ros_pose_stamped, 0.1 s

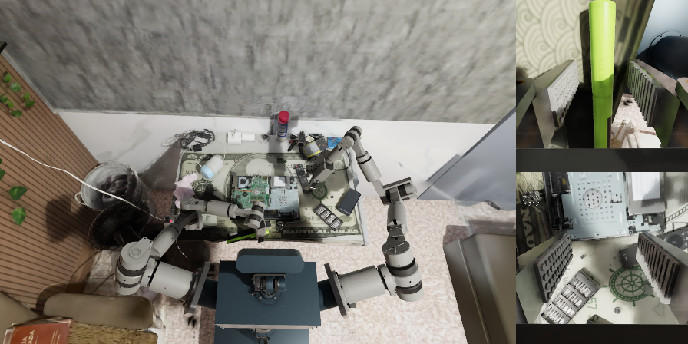R 468 -192 189, 1 30 -95, 100 -9 -2, 54. L 276 27 19, -1 0 -100, -96 -27 1, 42. Camera -162 29 1341, 51 0 -86, 2 -100 1
right_pose: {position: {x: 0.4680, y: -0.1918, z: 0.1893}, orientation: {x: -0.730, y: -0.666, z: -0.106, w: 0.110}}
right_gripper: {position: 0.0537}
left_pose: {position: {x: 0.2762, y: 0.0265, z: 0.0192}, orientation: {x: 0.796, y: -0.605, z: -0.001, w: 0.003}}
left_gripper: {position: 0.0425}

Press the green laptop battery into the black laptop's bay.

right_pose: {position: {x: 0.4680, y: -0.1918, z: 0.1893}, orientation: {x: -0.730, y: -0.667, z: -0.106, w: 0.109}}
right_gripper: {position: 0.0553}
left_pose: {position: {x: 0.2760, y: 0.0262, z: 0.0184}, orientation: {x: 0.796, y: -0.605, z: 0.000, w: 0.004}}
left_gripper: {position: 0.0000}
